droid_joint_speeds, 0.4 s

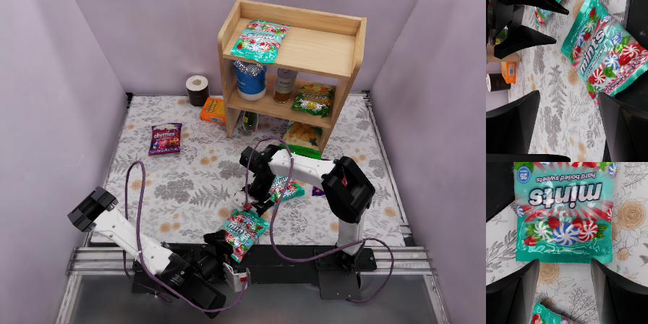R joints 49 108 77 -62 -40 -95, 156 3 64, -52 38 -77, 60 80 -1, 57. L joints -125 64 38 -48 -60 -11, 26 90 130, 64 -60 -49, -63 -5 -77, 66. Camera -177 21 951, 51 1 -86, 0 -100 -2

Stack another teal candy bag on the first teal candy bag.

[0.00, -0.01, -0.01, 0.00, 0.00, 0.00, 0.37, -0.14, 0.32, -0.07, 0.02, 0.07, 0.05, 0.27]
